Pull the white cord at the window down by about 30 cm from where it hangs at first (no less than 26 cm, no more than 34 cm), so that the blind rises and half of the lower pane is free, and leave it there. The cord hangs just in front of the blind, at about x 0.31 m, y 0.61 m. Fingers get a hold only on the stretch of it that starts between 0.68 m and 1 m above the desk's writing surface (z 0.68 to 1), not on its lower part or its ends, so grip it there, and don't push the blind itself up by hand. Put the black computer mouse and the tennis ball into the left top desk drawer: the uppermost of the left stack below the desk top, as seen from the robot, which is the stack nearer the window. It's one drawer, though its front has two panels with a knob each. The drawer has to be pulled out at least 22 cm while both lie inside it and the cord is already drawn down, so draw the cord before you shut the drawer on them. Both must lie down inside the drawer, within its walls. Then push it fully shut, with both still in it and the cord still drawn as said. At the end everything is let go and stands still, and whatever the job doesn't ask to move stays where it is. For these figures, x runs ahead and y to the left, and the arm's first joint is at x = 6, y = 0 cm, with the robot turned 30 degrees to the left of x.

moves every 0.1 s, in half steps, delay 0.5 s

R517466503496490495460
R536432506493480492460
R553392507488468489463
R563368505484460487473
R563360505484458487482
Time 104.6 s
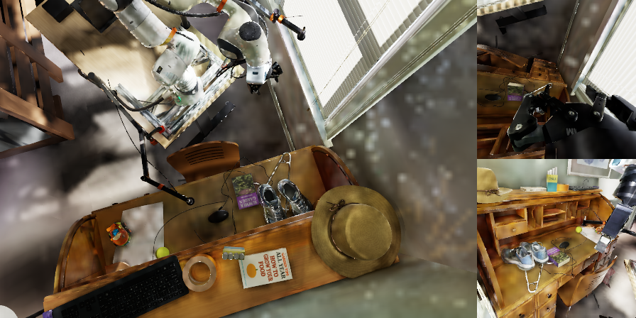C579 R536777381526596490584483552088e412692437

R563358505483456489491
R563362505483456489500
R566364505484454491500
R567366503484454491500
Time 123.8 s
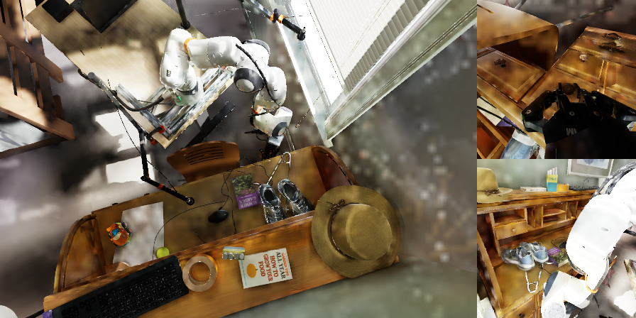C579 R542898321474573436583550523034e518745390

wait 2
R492500527
R484500553
R477500579
R470500603
R466500618
R464500626
R463500628
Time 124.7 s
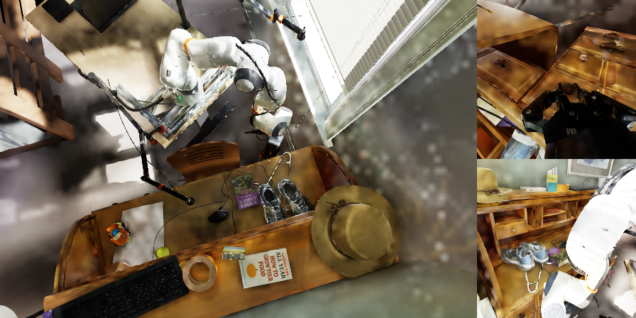C579 R542898321474572436583550523034e518745390

R464500626
R464500626
R464500626506504501490
R464500626506504501490
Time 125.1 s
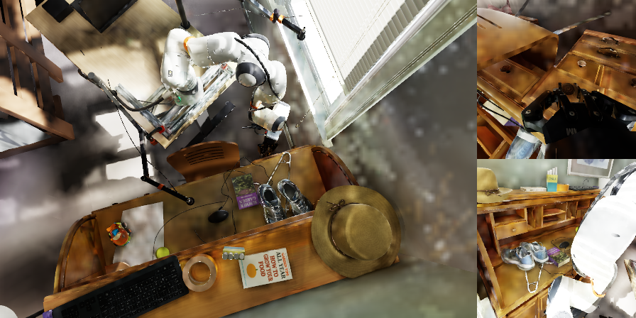C579 R540897330475572435583550523034e518744396

R464500626506504501490
R464498626506504501490
R463498628506504501490
R463498628506504501490
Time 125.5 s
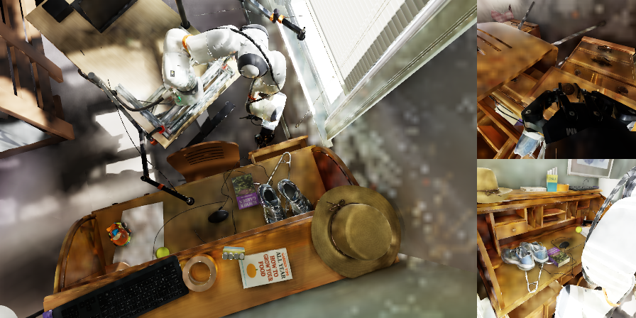C579 R536897343475571434583550523034e519741403

R463498628506504501490
R471498601505504503490
R473498595505504503490
R475498587505504503490
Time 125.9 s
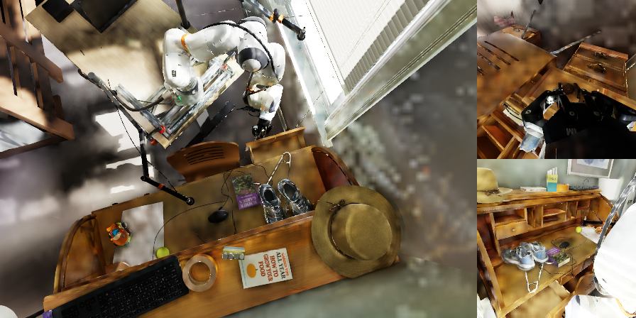C579 R532898356476571434583550523034e518739409

R477498583505504503490
R479498571505504503490
R480498569505504503490
R481498563505504503490
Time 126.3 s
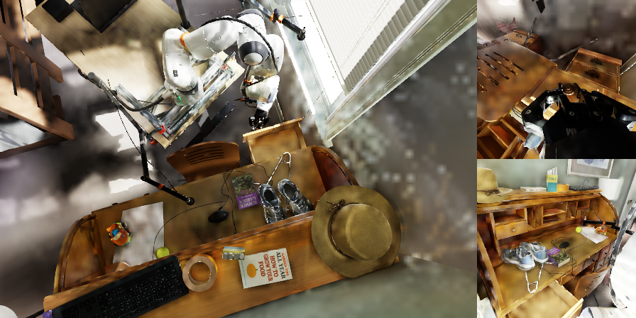C579 R529898370476571434584550523034e517737415

R482498561505504503490
R483498559505504503490
R483498559505504503490
R483498559505504503490
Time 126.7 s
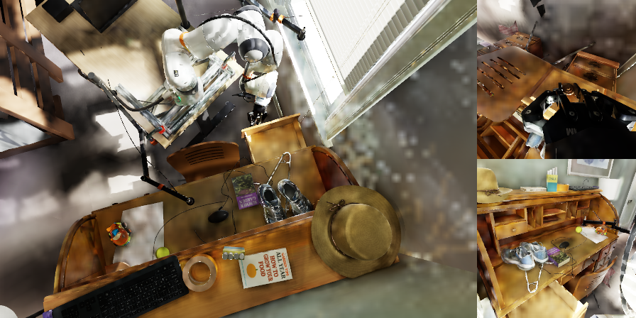C579 R527898376476571434583550523034e517737418

R484498557505504503490
R483498555505504503490
R484498549505504503490
R487498543505504503490
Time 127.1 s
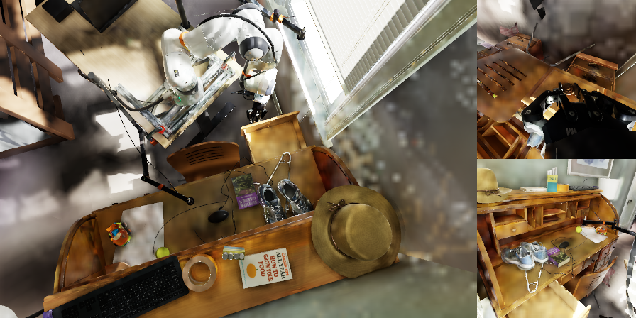C579 R526898379476571434583550523034e517736419

R488498539505504503490
R489498537505504503490
R489498537505504503490
R489498537505504503490
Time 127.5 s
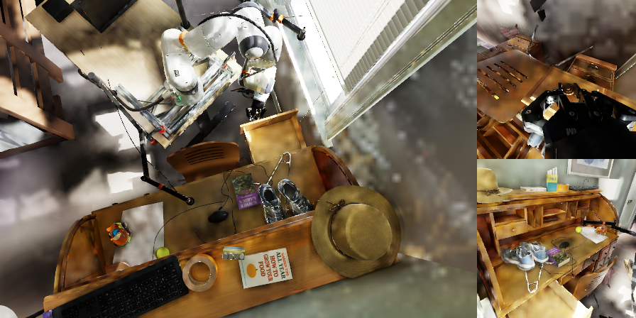C579 R525898382475571434583550523034e516736421

R489498537505504503490
R489498537505504503490
R489498537505504503521
R489498537505504503521
R489498537505504503521
R489496528503504502515
R510456515511504501506
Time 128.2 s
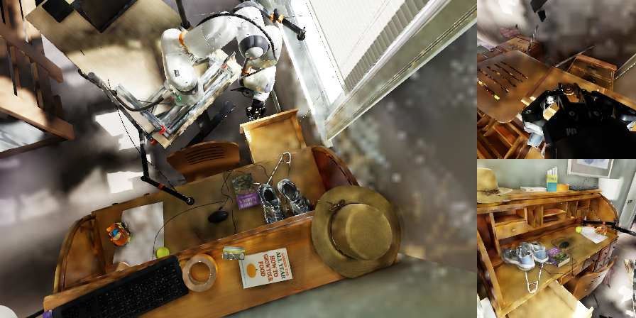C579 R525898382475571434583550523034e516736421

R531418506521502500500
R546376500532502500500
R548344497541502500500
R538324485545502502500
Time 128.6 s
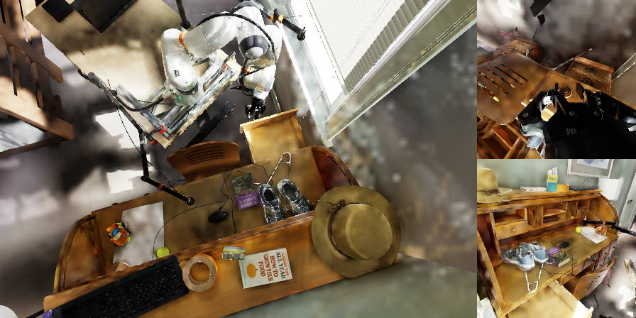C579 R524899387475573437584549524055e516735421

R527318476547500501500
R508330452541506496528
R493342430534510492528
R477380418525516489525
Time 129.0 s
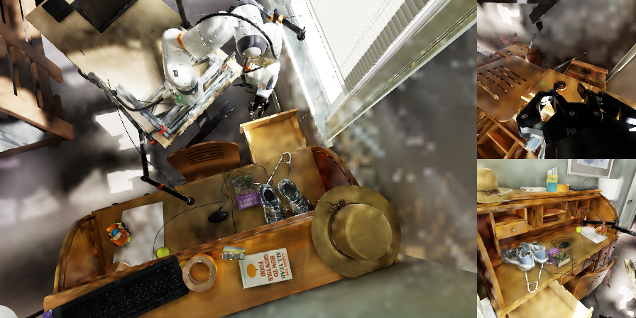C579 R530891389475579444585546527055e513728417

R468410418518520487517
R464436425512520486508
R463452427510522487500
R465458423510522487500
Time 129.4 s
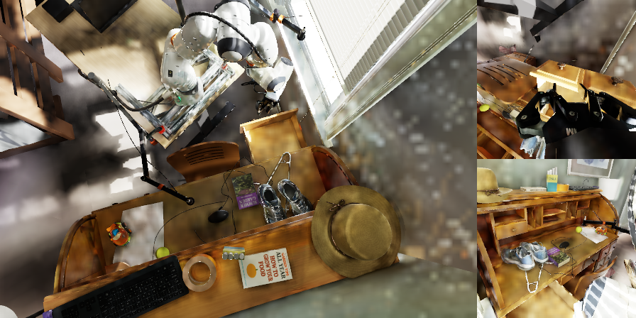C579 R539865383474590465587537532066e497706402

R469460421508522486500
R469460416508522486500
R468460414508524486500
R470460417508522486500
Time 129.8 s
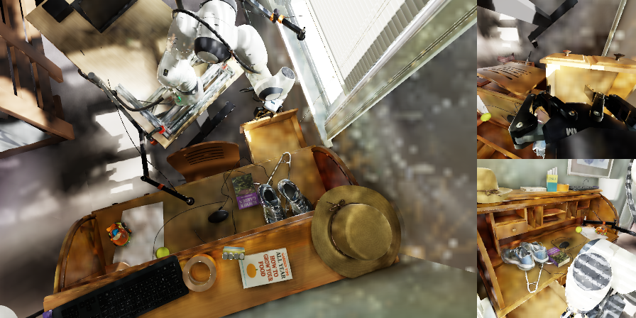C579 R536854370477594475593529523083e485697395

R469460416506522485500
R469462416506524485500
R469464421506522485500
R465466419506522485500
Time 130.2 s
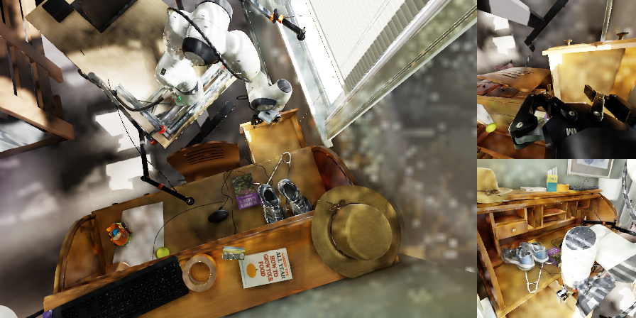C579 R534850359480596481597522512083e480694391

R464466416506522485500
R465468419506522485500
R464470416506522485500
R465472414506522485500
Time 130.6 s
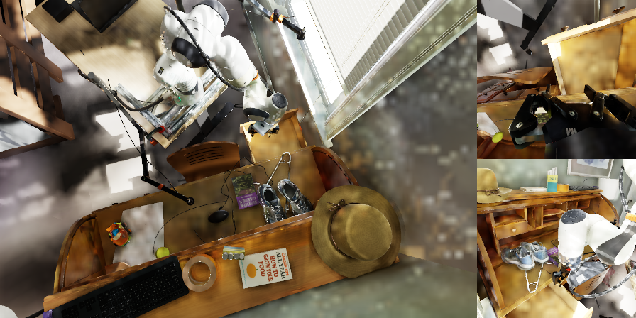C579 R531846345485598486599515498083e474693388

R465476414505522487500
R463478413503524490500
R462480412501524494500
R463484415502524497500
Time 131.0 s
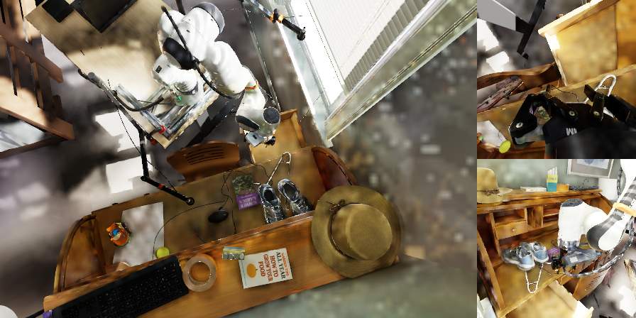C579 R527842333491599491599507484083e470691385

R460490416503524499500
R455494416503526502500
R454500417505524503500
R452502418505526503500
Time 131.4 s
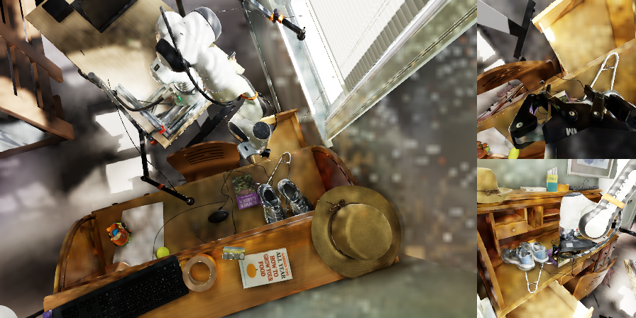C579 R521839318498600494595500469083e466691382

R450506417505528503500
R451506420504528505500
R449508419504528505500
R448510421504530505500
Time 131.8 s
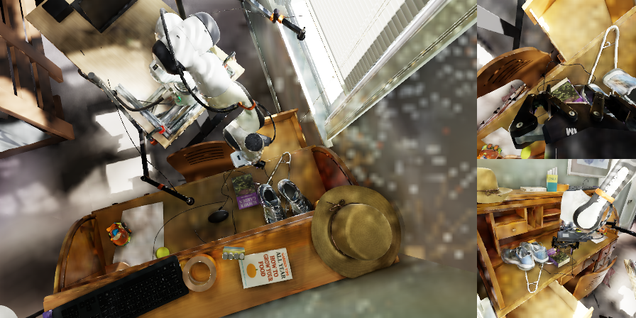C579 R516836307499600494590498457083e464692379

R449510423505530503500
R447512422505532503500
R446512420505532503500
R448512421505532503500
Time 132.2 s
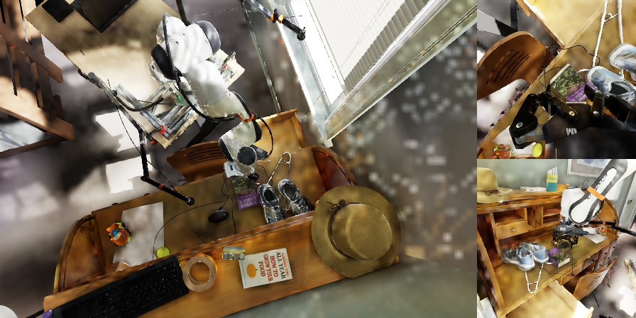C579 R508836295499600494583498445083e464694374

R446512420505532503500
R446512420505532503500
R448512421505530503500
R448512421505532503500
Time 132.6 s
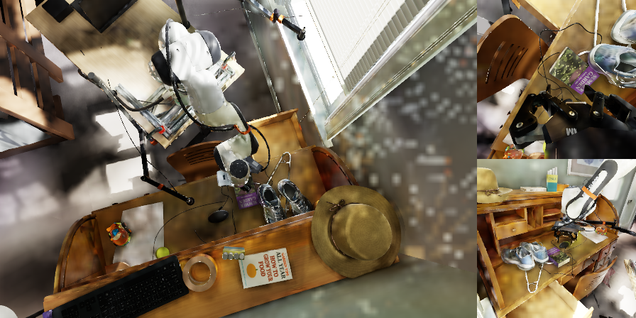C579 R499837282498600494573497431083e464697369

R450512422505530503500
R453512428505528503500
R465512444507522504500
R472512452507520504500
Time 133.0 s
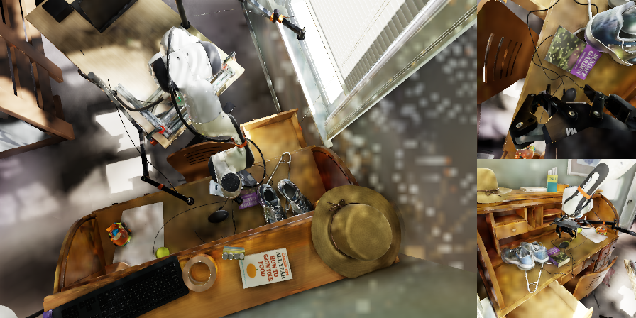C579 R491837271498600495561497421083e464701363

R477510460505518503500
R479508463505516503500
R480508470505512503500
R480506475505510503500
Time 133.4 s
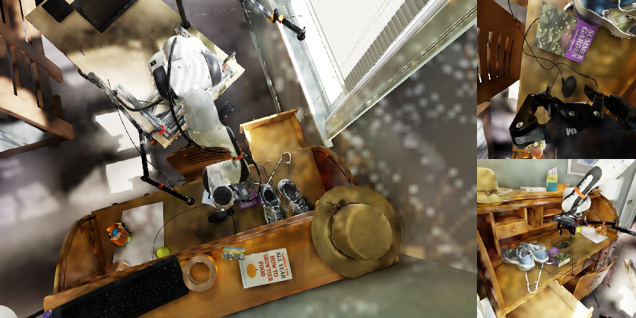C579 R485838261497600495551497414083e464704358

R482506479505510503500
R483506481505510503500
R485506482505510503500
R485506482505508503500
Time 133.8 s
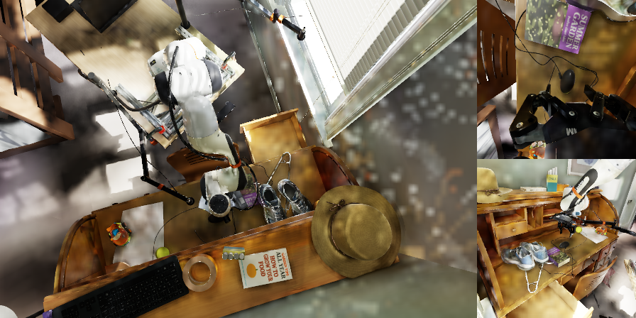C579 R481839255497600496543498410083e464708354

R487504486505506503500
R490504492505504503500
R493504496505504503500
R496504500505504503500
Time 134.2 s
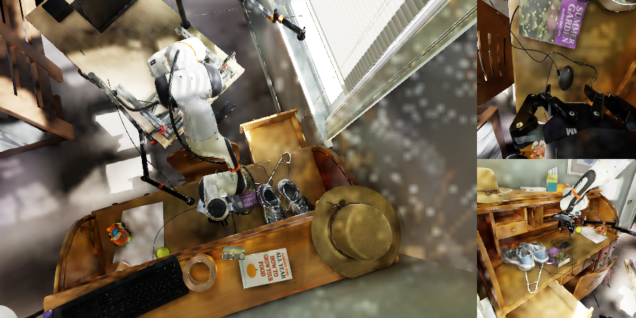C579 R479839252496600496540498408083e464710353

R496502500
R495502502
R496502500
hold
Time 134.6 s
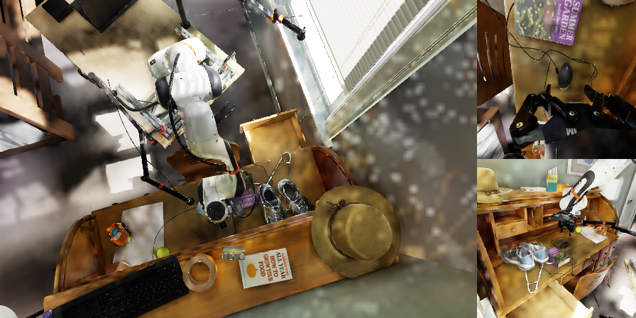C579 R478839250496600496538498408083e464711351

hold
hold
hold
hold
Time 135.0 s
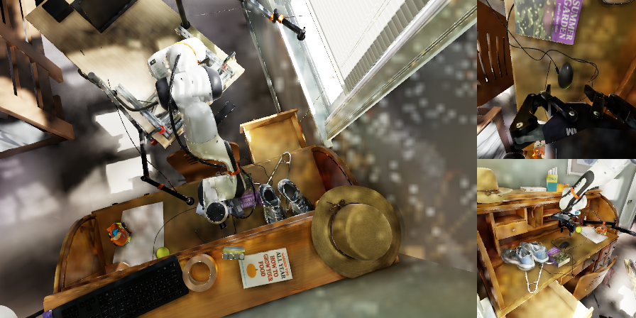C579 R477839250496600498537500407083e464711351

hold
hold
hold
hold
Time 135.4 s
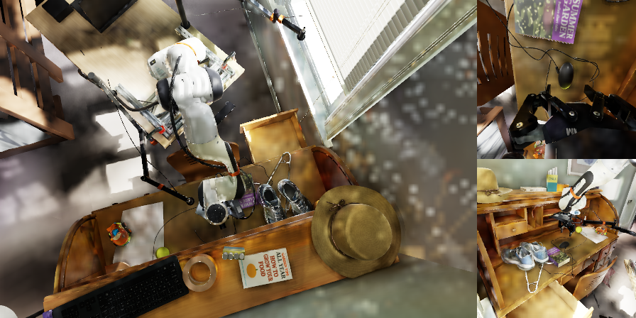C579 R477840250495600499537501407083e464712351

hold
R496528495498502499500
R491556488498504499500
R490560485
R489576475497506501500
R488586468496506500500
R491580467495506497500
R494582469495504497500
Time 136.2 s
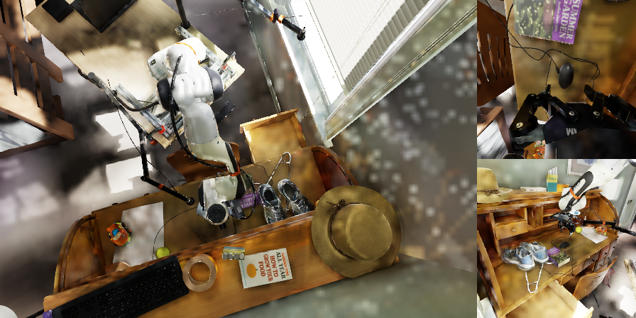C579 R477842251495600500536501407083e465713350

R498582474495502497500
R505572478495500497500
R508562482495500497500
R510542483496500495500
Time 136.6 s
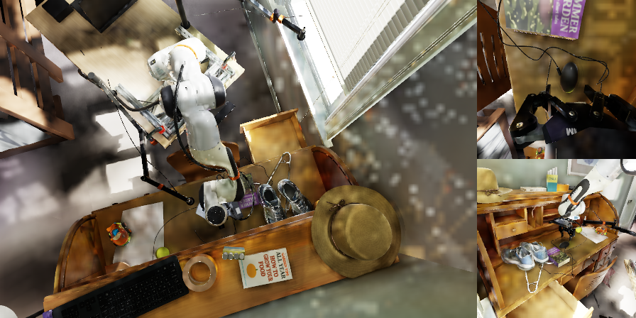C579 R475851250494600501533503406083e466718346

R510522483494500494500
R510510483494500494460
R508504486494500494460
R507504488496500495460
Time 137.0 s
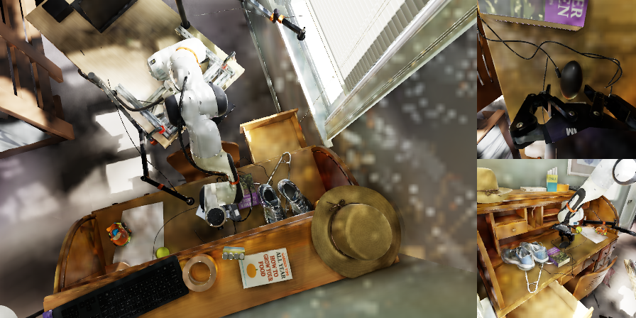C579 R474862248493600501532503405083e467725342

R508504490496500495460
R504506493497500496460
R503506495497500498460
R503506499498498499460
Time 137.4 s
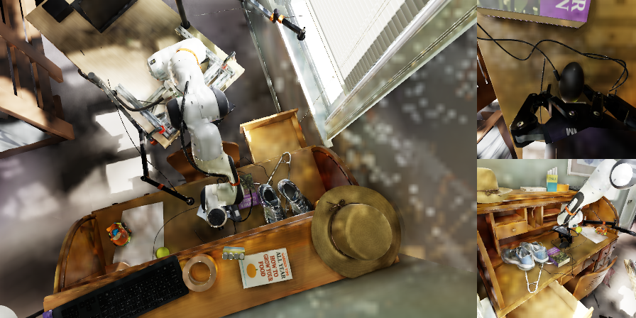C579 R474866248493600501532503405075e468728341

R503506499498498499460
R501506503
R501506503
R501506503
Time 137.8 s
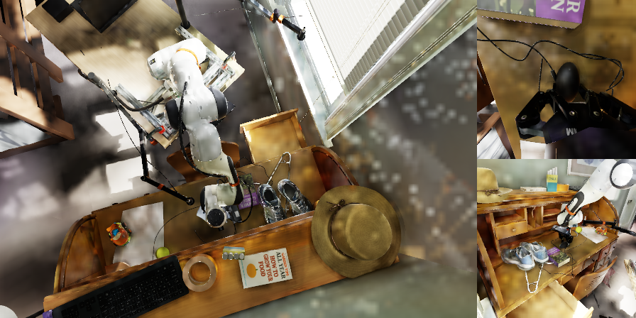C579 R475865246495600499531501405058e467728340

R501506503
R503476504
R506446506
R521414516
R536388527
R552376547
R560376565506500506490
R554386571506500506490
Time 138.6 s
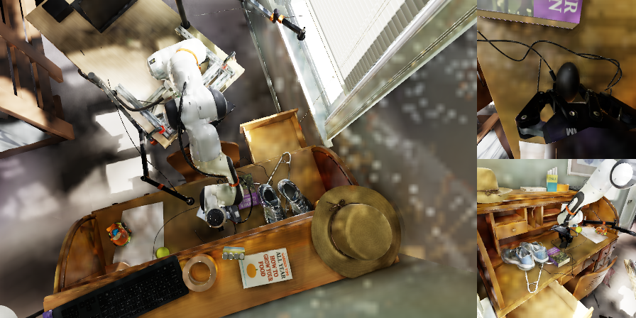C579 R475865246496600498531500405058e467728340

R543396572505500507490
R515426559505500507490
R492452548506500510490
R475474537506500510490
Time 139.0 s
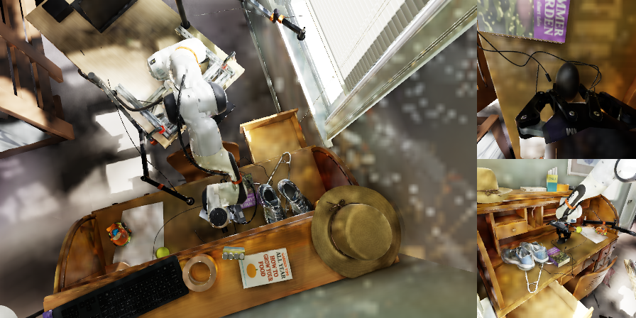C579 R484851245499600496532497405058e467721345

R470484529506500510490
R474486527504500509490
R477484524504500509490
R484482521503500506490
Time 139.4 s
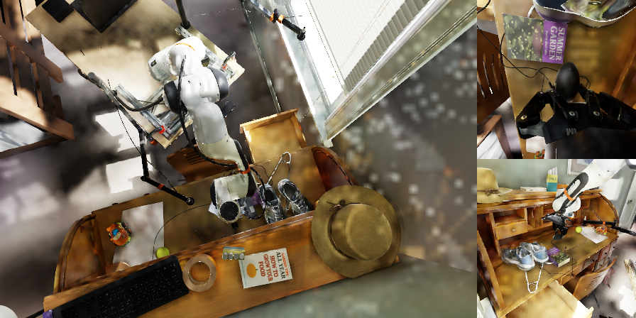C579 R493841250499600496532497405058e469714351

R491484516
R497488510
R498496503
hold
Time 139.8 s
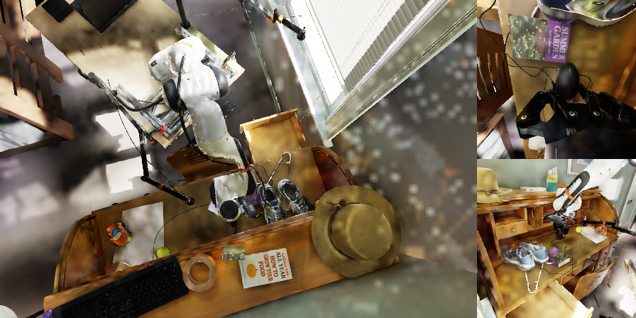C579 R491840252497600497532499405058e469712352

R499504497
R500504496
R503504495
R503504495
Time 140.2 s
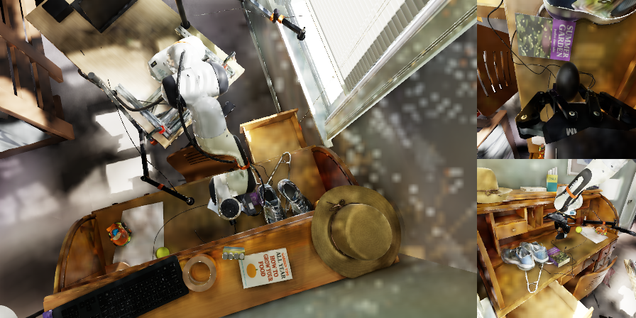C579 R490837254495600499532500405058e469710354

R503504495
R501504494
R503504495
R503504495
R503504495
R503504495
R501502494
R503502495
R503502495
R503500495
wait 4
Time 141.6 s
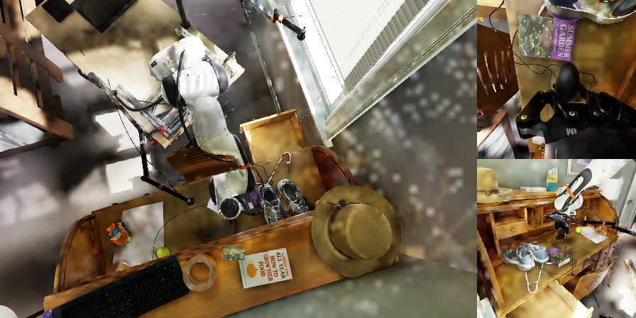C579 R489838255495600499532501405058e469710354

hold
R512500527500494500490
R524498555500490500490
R532498570500486500490
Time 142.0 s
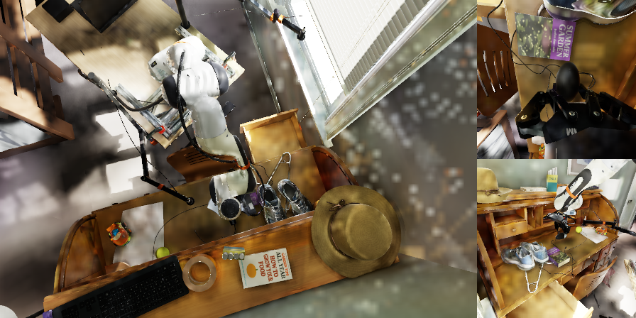C579 R490838254495600499532500405058e469711354

R536492591498482499490
R535484602499482497490
R532480607499480497490
R530476611499480497490
R529476612499480497490
R527478611499480497490
R527480611499480497490
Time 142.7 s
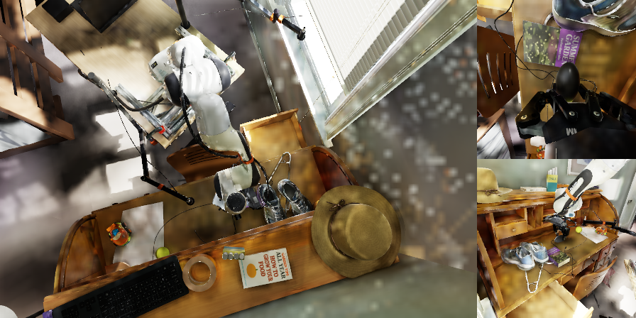C579 R495840261494600499538501407058e471709357

R527480611499480497490
R527480609499480497490
R529482608498480499490
R533484605498482499490
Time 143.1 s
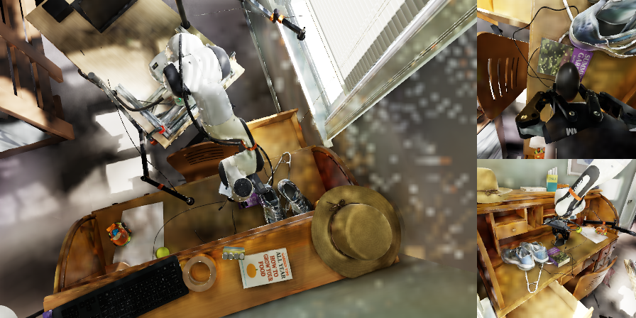C579 R503839275495600498547501412058e471703364

R534486604499482497490
R536490600499482497490
R537492598499482497490
R536494596498482499490
